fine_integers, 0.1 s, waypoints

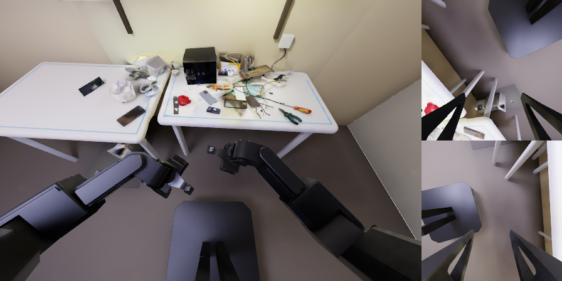R 417 -36 131, 17 26 -95, 96 -24 11, 65. L 347 164 134, 18 -11 -98, -84 51 -21, 99. Base. Camera 216 27 662, 50 0 -87, 1 -100 1
41693,-3599,13083,-23595,-18690,-4565,6548,34685,16450,13424,-14874,26344,-2797,9914,0,0,0

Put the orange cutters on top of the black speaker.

41652,-3608,13012,-23601,-18629,-4549,6548,34705,16446,13435,-14936,26290,-2865,9899,963,-118,0
